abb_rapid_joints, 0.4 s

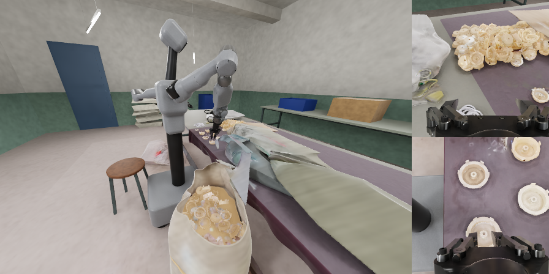R joints -112 -38 49 128 59 -20 -19, 287 -137 47, 1 37 -93, 100 -2 0, 21. L joints 136 -50 -109 -124 -56 33 49, 297 425 228, 72 -36 -59, -42 -91 4, 88. Camera -176 -1035 471, 38 85 -37, 91 -40 1
T_ROB_R: MoveAbsJ [-112.4,-37.5,48.9,128.2,59.1,-20.1,-19.1], vmax, fine, tool0;
T_ROB_R: g_MoveTo 20.9;
T_ROB_L: MoveAbsJ [136.3,-49.7,-109.3,-123.7,-56.1,32.5,49.0], vmax, fine, tool0;
T_ROB_L: g_MoveTo 87.8;

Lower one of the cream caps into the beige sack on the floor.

T_ROB_R: MoveAbsJ [-112.5,-37.5,48.7,128.2,59.1,-20.1,-18.9], vmax, fine, tool0;
